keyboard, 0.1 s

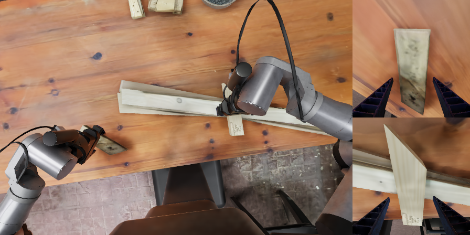R 192 726 -1, 2 99 -15, 99 0 14, 83. L -320 760 -115, 0 100 0, 49 0 87, 78. Camera 791, -3 100 -3, 100 3 0

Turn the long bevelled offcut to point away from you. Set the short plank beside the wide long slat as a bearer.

R> d1 f2 x1 L> d1 f2 x1
